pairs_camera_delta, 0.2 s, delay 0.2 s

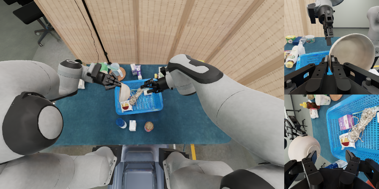R 22 -31 686, -81 26 52, 59 35 73, 65. L -135 -63 682, 94 29 20, -17 88 -44, 6. Camera 871, 1 -38 -92

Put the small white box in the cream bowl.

R: position x=+12 y=-24 z=+35 rotation rx=+8.8 ry=+23.3 rz=-13.2 grip=+1 | L: position x=-15 y=-2 z=+14 rotation rx=+0.2 ry=-26.9 rz=+12.3 grip=-6
